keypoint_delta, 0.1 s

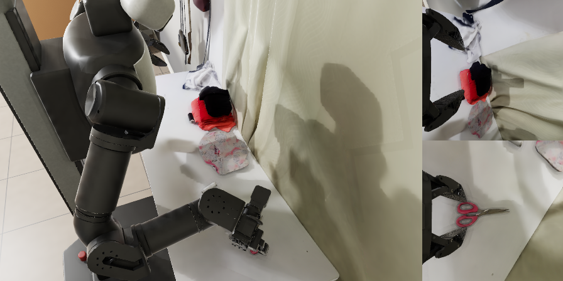R 118 923 464, 16 95 26, 88 -2 -47, 63. L -186 699 1223, 81 59 -1, -2 1 -100, 92. Camera 931, 0 70 71, 100 0 0

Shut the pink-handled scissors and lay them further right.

R500500500505500497496500501
